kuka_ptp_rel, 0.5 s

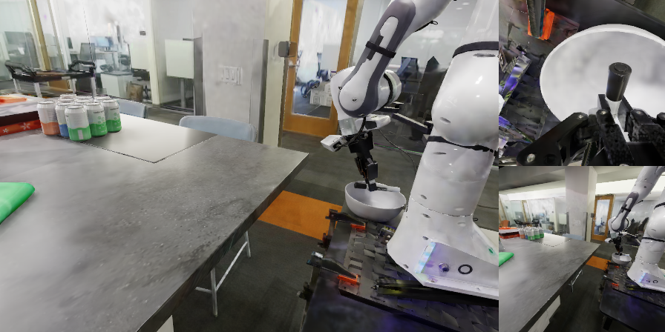R joints -14 -4 -38 -164 -29 138 130, 124 -229 -26, -41 9 -91, 33 -92 -23, 16. Camera 151 626 355, 37 -84 -40, -91 -42 5

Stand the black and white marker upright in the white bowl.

PTP_REL {A1 -0.48, A2 7.34, A3 0.46, A4 10.47, A5 11.38, A6 -14.16, A7 -14.01}
GRIP(0.3)
